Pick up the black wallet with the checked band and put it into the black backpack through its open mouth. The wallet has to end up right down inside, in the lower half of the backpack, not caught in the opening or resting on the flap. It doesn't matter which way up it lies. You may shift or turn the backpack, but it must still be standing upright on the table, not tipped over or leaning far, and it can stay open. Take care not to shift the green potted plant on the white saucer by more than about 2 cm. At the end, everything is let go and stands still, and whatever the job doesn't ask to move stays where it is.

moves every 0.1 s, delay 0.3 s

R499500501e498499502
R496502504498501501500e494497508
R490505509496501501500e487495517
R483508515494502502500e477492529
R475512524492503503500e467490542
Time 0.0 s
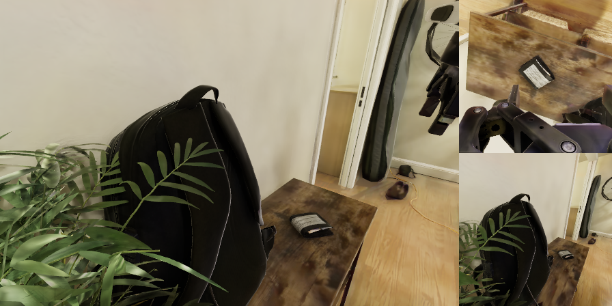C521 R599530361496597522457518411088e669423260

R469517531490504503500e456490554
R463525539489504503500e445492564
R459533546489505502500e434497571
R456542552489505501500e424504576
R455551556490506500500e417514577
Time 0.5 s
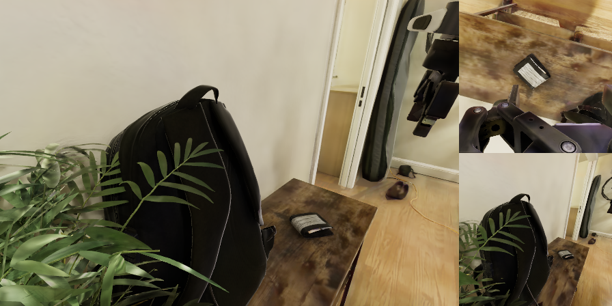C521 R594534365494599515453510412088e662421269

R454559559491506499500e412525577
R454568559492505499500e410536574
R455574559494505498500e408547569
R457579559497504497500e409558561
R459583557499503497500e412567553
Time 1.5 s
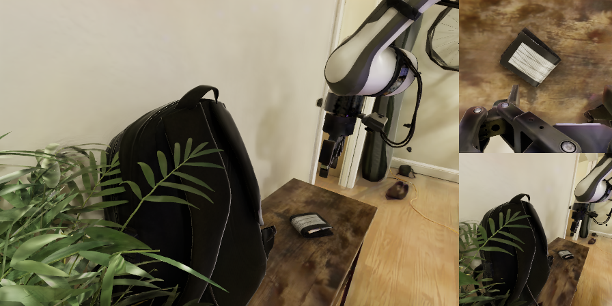C521 R568577394495600495440493420088e611441310

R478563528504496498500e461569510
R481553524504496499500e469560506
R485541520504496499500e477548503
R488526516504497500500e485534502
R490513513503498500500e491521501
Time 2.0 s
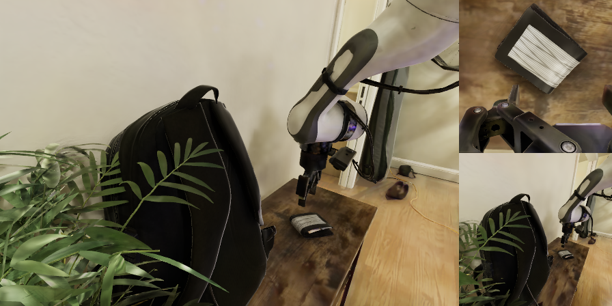C521 R561605402500600496441497420088e592465317

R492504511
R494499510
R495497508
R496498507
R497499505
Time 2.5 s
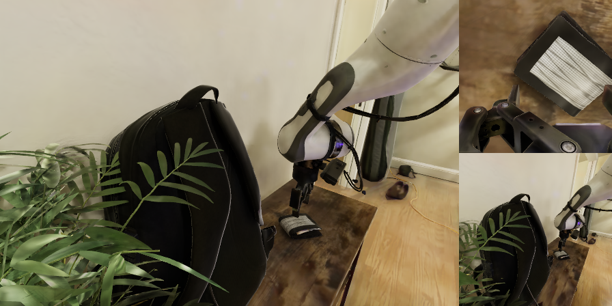C521 R558614404501600498443500418088e587475318

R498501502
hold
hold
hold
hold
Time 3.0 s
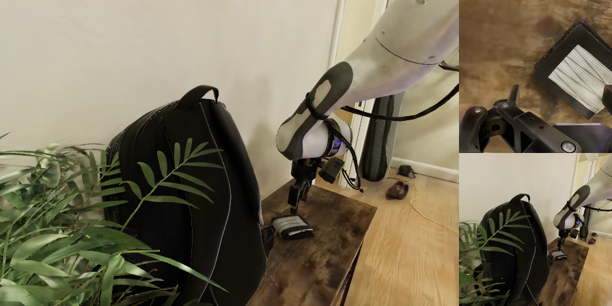C521 R557613406500600500443500418088e587476318

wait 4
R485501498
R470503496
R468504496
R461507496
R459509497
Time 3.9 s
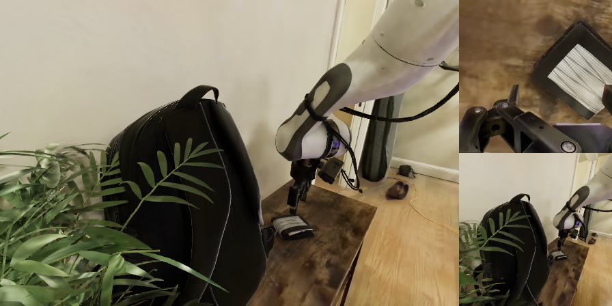C521 R556613406500600500443500418088e587477318

R466508499
R479520501
R492531503
R502536502
R506537501
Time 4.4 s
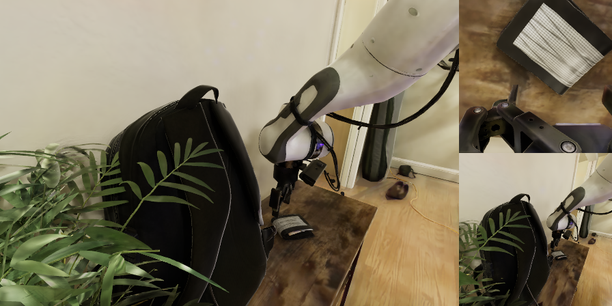C521 R541614403499600499444499417088e584482316

R513526497501505500500
R519515494501508501500
R527506488501513502500
R535501481500516502500
R539497472500514501500
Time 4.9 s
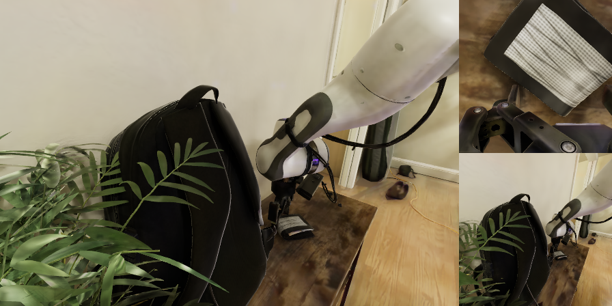C521 R543625402502600499444500417088e583489317

R539494464500512501500
R536491458500508501500
R535490454499505501500
R535489452
R535489452
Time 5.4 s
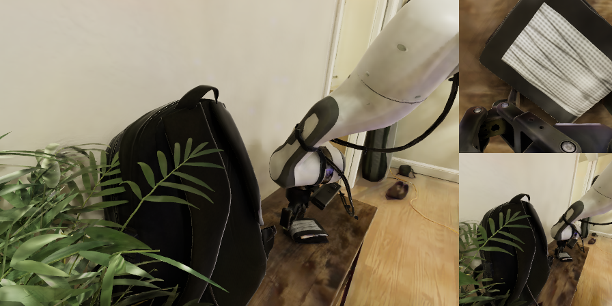C521 R555629398501600500433501426088e583486316

R535489453
R534489454
R530489459
R526488463
R518488472
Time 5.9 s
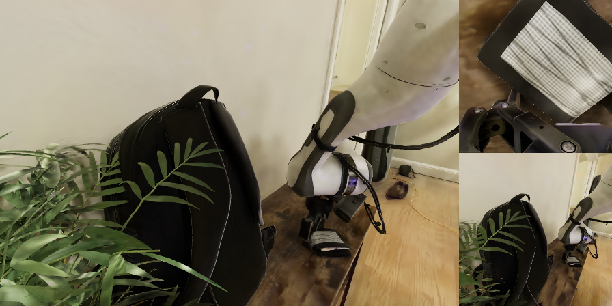C521 R567629386501600500431500428088e584477313

R511489479
R504470487498502505500
R499453493497504508500
R502446493494508513500
R506445489491510517500
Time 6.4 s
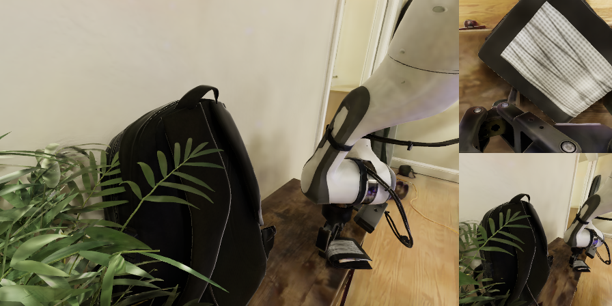C521 R574628378502600499431501428088e586471312

R515455483489512520500
R521465478488513521500
R523473475487513522500
R523477474487513522500
R521478475488513522500
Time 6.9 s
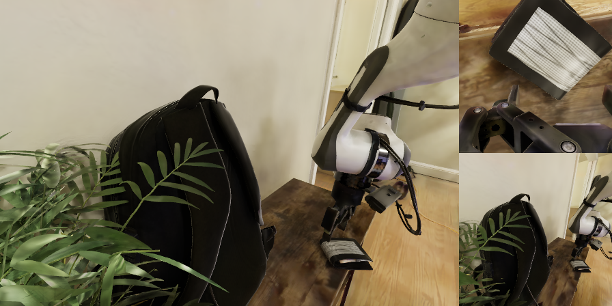C521 R576615378486599493424485437088e595459315

R520478475489514522500
R519481477489514521500
R518484477489514521500
R515496481489513520500
R512506485490512518500
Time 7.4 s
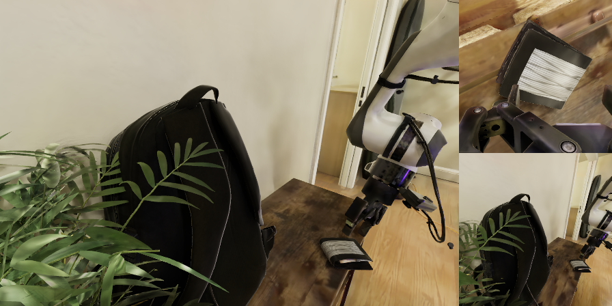C521 R585611372458589483422456456088e609452324

R508510488493508513500
R504516490494506510500
R500518492495504507500
R497517495496503506500
R497516497496503505500
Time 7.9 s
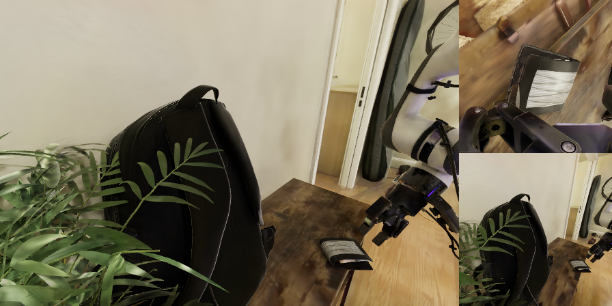C521 R592611368437575482429434475088e619454332

R498514498497503504500
R499513498497503504500
R499512497497502504500
R499511497497502504500
R499509497497502504500
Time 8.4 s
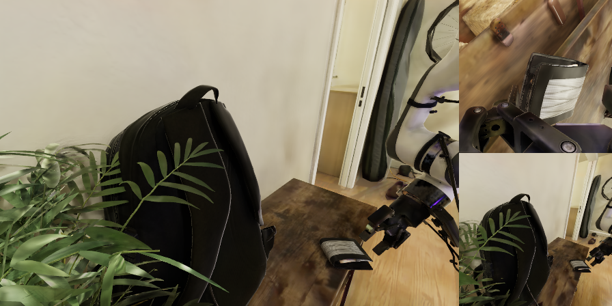C521 R593616367431570482432429480088e621460338

R499506497498501503500
R498503497
R497501496
R497500496
R497500495
